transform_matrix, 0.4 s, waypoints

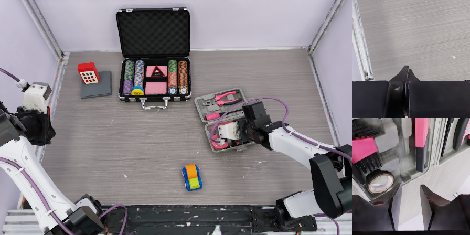R 327 -235 59, 54 11 -84, 82 18 55, 26. L 201 390 275, 66 -10 -75, -16 -99 0, 0. Camera -156 19 971, 49 2 -87, 0 -100 -2
right matrix: -0.207 0.817 0.538 0.327 0.978 0.177 0.107 -0.235 -0.008 0.549 -0.836 0.059; gripper: 0.026
left matrix: 0.736 -0.159 0.658 0.201 -0.122 -0.987 -0.102 0.390 0.666 -0.005 -0.746 0.275; gripper: 0.000

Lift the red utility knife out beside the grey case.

right matrix: -0.254 0.808 0.532 0.336 0.967 0.216 0.132 -0.223 -0.008 0.549 -0.836 0.066
left matrix: 0.737 -0.155 0.658 0.202 -0.118 -0.988 -0.100 0.389 0.665 -0.004 -0.746 0.276
